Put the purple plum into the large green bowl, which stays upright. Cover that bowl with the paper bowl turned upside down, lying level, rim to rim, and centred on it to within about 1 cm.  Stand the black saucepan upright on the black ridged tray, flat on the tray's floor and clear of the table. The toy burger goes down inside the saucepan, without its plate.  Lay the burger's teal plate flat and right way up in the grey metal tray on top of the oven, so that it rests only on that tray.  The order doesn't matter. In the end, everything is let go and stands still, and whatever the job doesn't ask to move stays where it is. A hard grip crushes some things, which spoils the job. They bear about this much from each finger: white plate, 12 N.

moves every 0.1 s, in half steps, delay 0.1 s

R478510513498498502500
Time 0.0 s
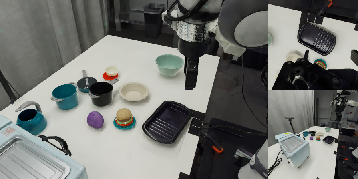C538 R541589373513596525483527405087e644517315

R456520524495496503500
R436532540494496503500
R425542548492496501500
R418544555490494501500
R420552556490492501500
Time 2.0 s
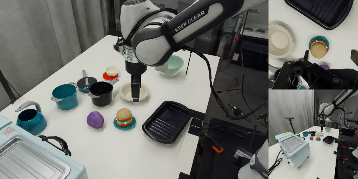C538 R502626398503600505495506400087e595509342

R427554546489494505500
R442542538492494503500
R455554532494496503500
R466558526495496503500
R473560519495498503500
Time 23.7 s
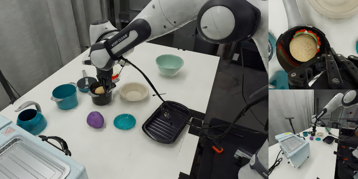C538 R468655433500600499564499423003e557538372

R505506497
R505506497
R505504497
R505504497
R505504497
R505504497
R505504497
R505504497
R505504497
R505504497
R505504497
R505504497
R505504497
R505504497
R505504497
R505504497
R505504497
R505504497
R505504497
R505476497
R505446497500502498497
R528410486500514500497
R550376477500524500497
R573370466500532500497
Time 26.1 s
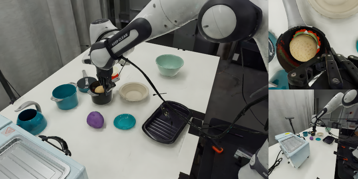C538 R468651433500600500560500420003e560535370

R591378456500534500497
R602396449498536500497
R585424453498528500497
R585442451498528500497
R586452449498532502497
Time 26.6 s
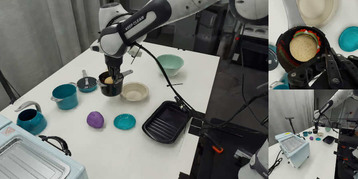C538 R482637427501600501544501410003e571523362

R590456450499536504497
R594458448501538504497
R596456447501540506497
R594456446503538506497
R594460446503538506497
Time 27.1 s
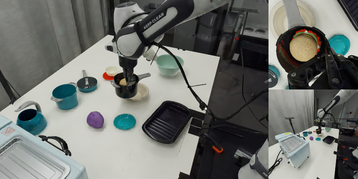C538 R496635421502600501525501403003e580516356

R592462446503540506497
R592464448503540506497
R592468450503538505497
R593470452505538505497
R593470454505538505497
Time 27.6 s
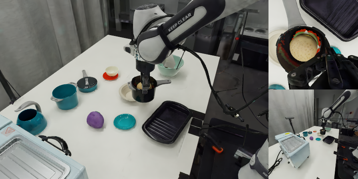C538 R513635412502600501501501400003e592510347

R593472456507538505497
R590472460507536505497
R584472465507532505497
R571472471505528505497
R547470484505518505497
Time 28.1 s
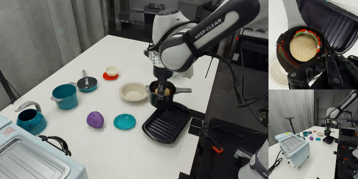C538 R531636403504600502478503403003e605507338

R536470489505514505497
R529470494505512505497
R527472496505512505497
R525472497505512505497
R520472499505510505497
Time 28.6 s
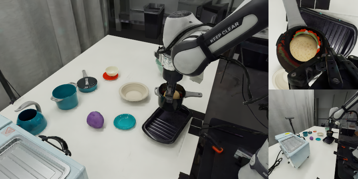C538 R537636400504600502470503405003e611507333

R518472500505508505497
R516470500505508505497
R516470502505508505497
R512470504505506505497
R507470505505504505497
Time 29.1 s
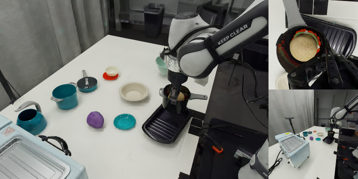C538 R540636398503600502466503406003e613507330

R501470508506502503497
R499470510
R496472512
R497472510
R497474510
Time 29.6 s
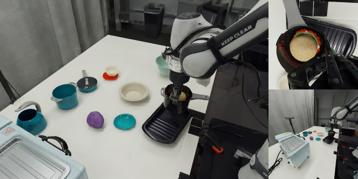C538 R541636398503600503465504406003e615507329

R497480506
R500488502
R502496500
hold
hold
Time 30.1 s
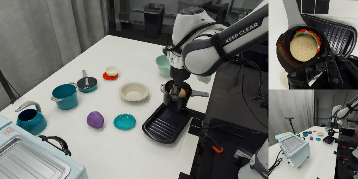C538 R541632399501600506465506407003e617508327

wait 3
R496502501
R496502501
R498502502
R498502502
hold
hold
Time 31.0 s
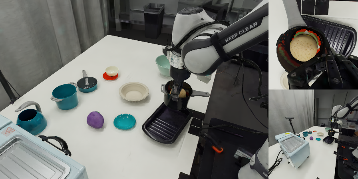C538 R541632399502600505465505407003e617508327

hold
hold
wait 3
R498530500
R496556499
R496560499
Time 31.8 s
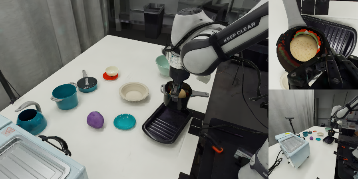C538 R541634399503600505465505407003e615507329

R496570499
R496568499
R498564502
R498554502
R500544500
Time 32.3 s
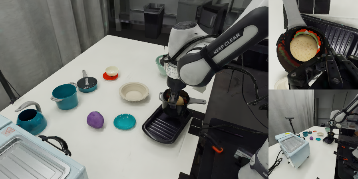C538 R540644399503600504465505406003e608507334

R500536500
R502530500
R502528500
R502522500
R504522501
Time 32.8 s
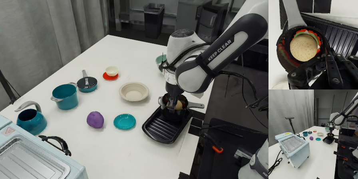C538 R540650399504600504465505406003e604507339

R504522501
R504522499
R504516499
R504512499
R502508498
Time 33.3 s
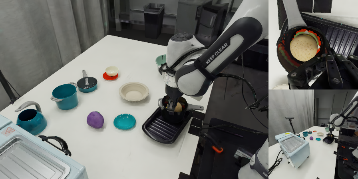C538 R540653399504600503465505406003e602508340

R502504498
R502504498503502505521
R504504501503502505521
R504504499502502502520
R506502497502502500510
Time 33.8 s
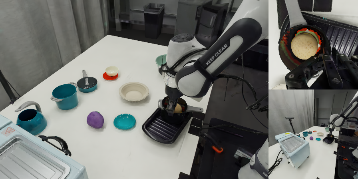C538 R540653400503600504465505407018e601508341

R505500497
hold
hold
hold
hold
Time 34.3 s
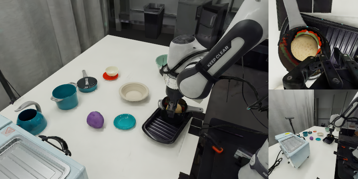C538 R540654400502600505464506407024e601508341

hold
hold
hold
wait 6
R500474500
R500448500
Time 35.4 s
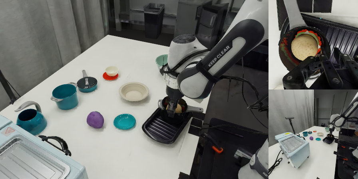C538 R540653399502600505464506407024e603507339

R475424492506494497500
R445410486515490496500
R418426479519486495500
R405452473521486493500
R399476470519486493500
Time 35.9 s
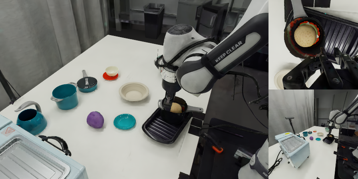C538 R534641398504599513469514406024e607507333

R424494477511490493500
R420504481511490493500
R414510482513490492500
R398512480515488492500
R414514480509492493500
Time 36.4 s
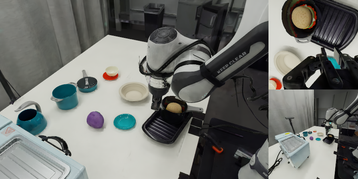C538 R520637394505596529477529407024e603507332

R410520478509492493500
R406522479511490493500
R394522475513488492500
R412524478509492493500
R409530475509492493500
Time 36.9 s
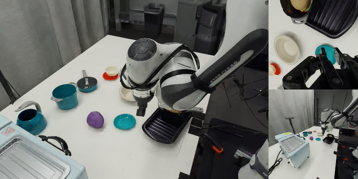C538 R506637390505592539484539410024e595508336

R404536477511492495500
R395540473513490494500
R415540474507492495500
R431562484503494494500
R450576499501496494500
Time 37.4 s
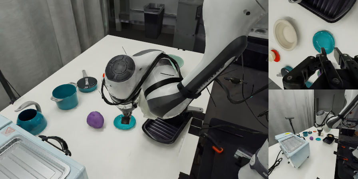C538 R494639387503588547489547413024e586511341

R461584507
R467582506
R471576506
R475566505
R478558501
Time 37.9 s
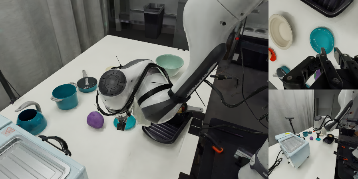C538 R490649390505587549490549414024e577515348

R480552499
R480548495
R480548495
R482548496
R482548496
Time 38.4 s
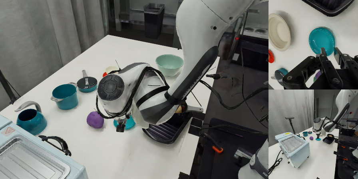C538 R490652391505587549490550414024e574517350

R483542494
R483538492
R483534490
R483530490
R484530488
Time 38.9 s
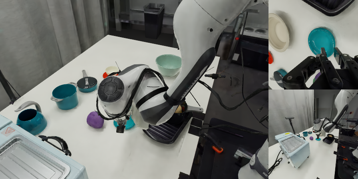C538 R490654392505587549490550414024e572518351

R484530488
R487528490
R491522495
R494512497
hold
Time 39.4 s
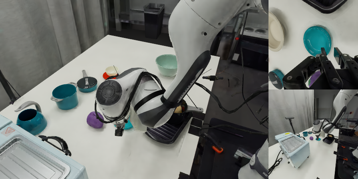C538 R488658390505588547491548413024e570519352

R500496500
R502492500
R504492501
R504494499
R504494499
R504494499
R504494499
R504494499
R504494499
R506496499
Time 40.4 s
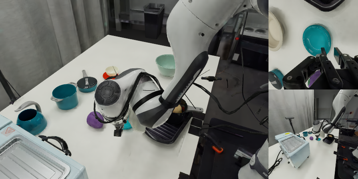C538 R487659391505588547491548412024e569520353

R506498499
R506500497
R506500497
R504500499
hold
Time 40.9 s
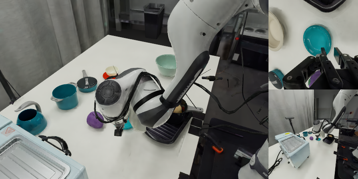C538 R488658390505588547491548413024e570519353

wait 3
R501524506
R503542510
R502554514
R496562516
R490564515
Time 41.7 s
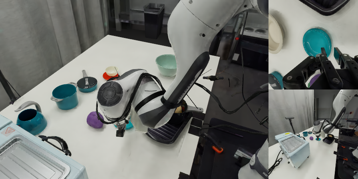C538 R490661391506588547491547412024e569520353

R486552510
R483544510
R478536511
R478532513
R478532515
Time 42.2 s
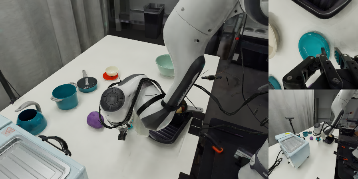C538 R491667392507588547491547412024e566523356

R479530517
R479528521
R481524524
R480522526
R481520522503498505494
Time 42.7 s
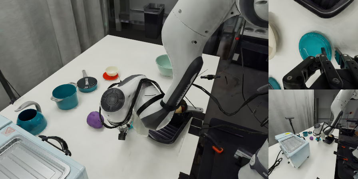C538 R491668394507588547491547412024e565523356

R481520518502498502494
R482520514502498502495
R482520512
R483520510
R483520510
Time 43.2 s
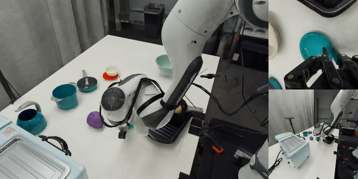C538 R491668395506588547491548413018e565524357

R483520508
R487516506
R492510503
R498506502
R502506498500500500494
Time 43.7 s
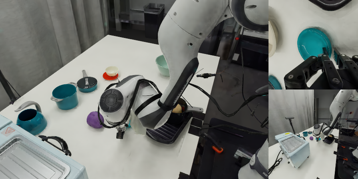C538 R488670396505588548491548413017e563525358

R504506499500500500494
R504506499500500500495
R504504499
R504504499
R504504499
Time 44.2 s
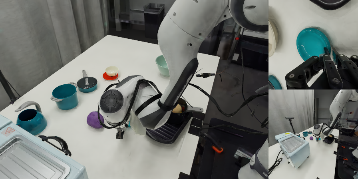C538 R488670396504587548491548413012e563526358

R504504499
R504504499
R504504499
R504504499
R504504499498500500488
R504504499498500500488
R504504499498500500488
R504504499
R505504497
R505504497
R505504497
R505504497
R505504497
R505504497
R505504497
R505504497
R505504497
R505504497
R505504497
R505504497
R505504497
R505504497
R505504497
R505504497
R505504497
R505504497
R505476497
R505450497500498500490
R501410490500492500490
R497370481500488498490
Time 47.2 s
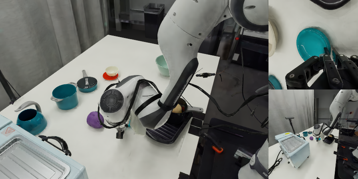C538 R488670396504588548491548413012e564525357

R494334469500484498490
R506356473500486498490
R517350468503486494490
R521350463503484492490
R518338454503482492490
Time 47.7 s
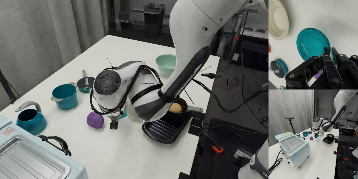C538 R481650393498588547497547412012e572518351

R512328445503478494490
R520364456503484494490
R521366452503482492490
R514374439503478492490
R503366422503472492490
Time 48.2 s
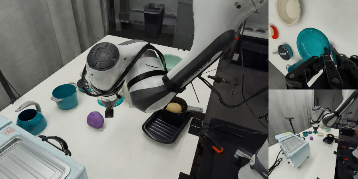C538 R477626385493588547507548412012e585511341

R494378412503468492490
R491394408503468492490
R490414410503468492490
R501440436503476492490
R497452435501474492490
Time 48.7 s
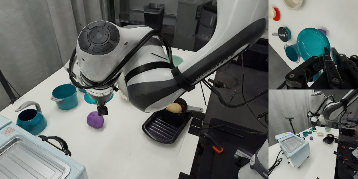C538 R471611369484587547522550416012e591509334

R493458430501472492490
R483458417501468494490
R489460432501474494490
R486466427501472496490
R482470423501470496490
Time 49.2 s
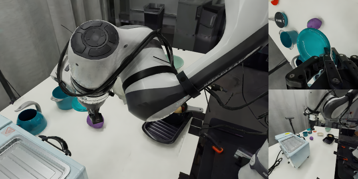C538 R466608359478586545534550421012e592509332

R474474412501466496490
R482476429501472496490
R476482426501472496490
R470488425501468496490
R463492414501464496490
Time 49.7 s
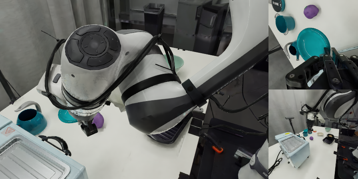C538 R461606345471586541547551428011e591509331

R471492431501472496490
R469494431503470496490
R465494429504468499490
R459496418504464499490
R469494435504472499490
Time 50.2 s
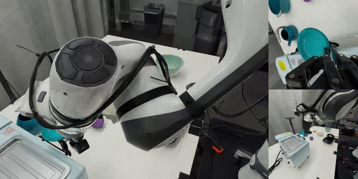C538 R455607333465587536557550435011e587510332

R467492431504472499490
R465490433504470499490
R465488431504470499490
R467488435504472499490
R476486454504478499490
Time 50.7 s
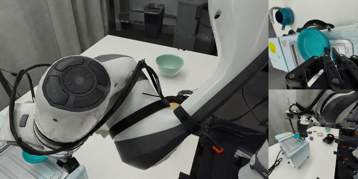C538 R449609320460587530566550444011e582512332

R479482463504482499490
R482478467506484499490
R484476468506484499490
R488476470506486499490
R492478473504486499490
